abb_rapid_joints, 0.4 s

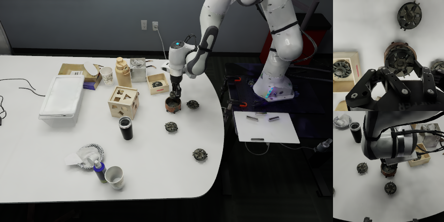R joints -12 34 8 -129 -15 163 -10, 520 -9 120, 0 3 -100, -29 96 2, 59. Camera 533 977 1140, 3 -64 -77, -100 -4 0
MoveAbsJ [-12.3,34.4,8.2,-129.2,-14.7,163.2,-9.6], vmax, fine, tool0;
g_MoveTo 58.7;

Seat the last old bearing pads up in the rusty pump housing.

MoveAbsJ [-4.5,37.5,3.3,-125.7,-10.9,163.1,7.3], vmax, fine, tool0;
g_MoveTo 18.3;
